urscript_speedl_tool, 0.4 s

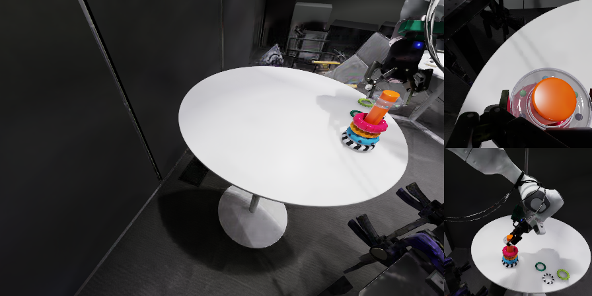R 486 280 458, -27 74 -61, -91 2 42, 86. Camera 447, 1 73 69, 100 -1 0

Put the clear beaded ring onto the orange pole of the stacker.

speedl(in_tool([-0.036, 0.001, 0.041, 0.00, 0.00, 0.00]), a=5)
rq_move(123)
